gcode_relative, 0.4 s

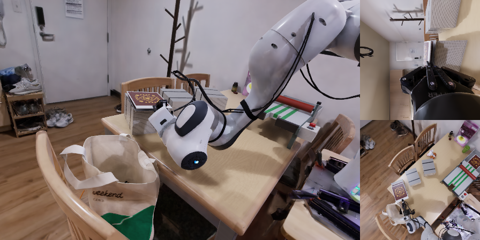R 676 351 146, 92 -39 -1, 0 2 -100, 4. Camera 152 821 439, 58 -70 -42, -71 -68 15

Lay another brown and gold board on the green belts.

G91 G1 X-0.5 Y-0.2 Z-0.1 A-0.1 B0.1 C0.0 S0.0
